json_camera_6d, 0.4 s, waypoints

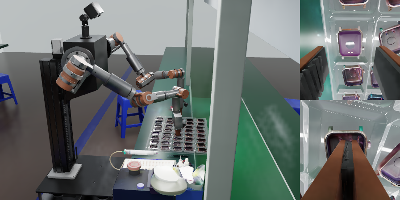R 174 209 1919, 8 93 36, 7 35 -93, 0. L 208 84 2129, 0 94 34, -11 34 -93, 42. Camera 874, 0 -94 -34
{"right": {"position": [0.174, 0.209, 1.919], "rotation": [0.995, -0.095, 0.034, 0.065, 0.352, -0.934], "gripper": 0.000}, "left": {"position": [0.208, 0.084, 2.129], "rotation": [0.994, 0.034, -0.105, -0.110, 0.339, -0.934], "gripper": 0.042}}

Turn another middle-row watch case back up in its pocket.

{"right": {"position": [0.174, 0.212, 1.920], "rotation": [0.995, -0.095, 0.038, 0.069, 0.349, -0.935], "gripper": 0.000}, "left": {"position": [0.206, 0.087, 2.129], "rotation": [0.994, 0.034, -0.106, -0.111, 0.335, -0.936], "gripper": 0.040}}
